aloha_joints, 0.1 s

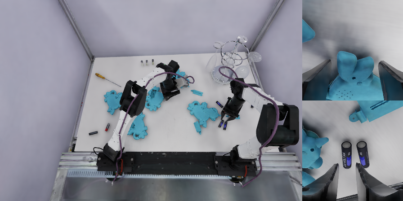R joints -2 90 54 -53 0 32, 231 -288 46, 0 0 -100, -54 -84 0, 22. L joints -34 138 118 -60 9 42, 400 35 21, 4 -23 -97, -97 -24 1, 61. Camera -152 50 934, 48 8 -87, 4 -100 -6
[-0.594, 2.407, 2.058, -1.053, 0.158, 0.727, 0.69, -0.027, 1.578, 0.951, -0.923, 0.004, 0.560, 0.26]

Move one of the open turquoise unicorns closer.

[-0.594, 2.407, 2.058, -1.053, 0.160, 0.727, 0.23, -0.027, 1.578, 0.951, -0.923, 0.004, 0.560, 0.26]
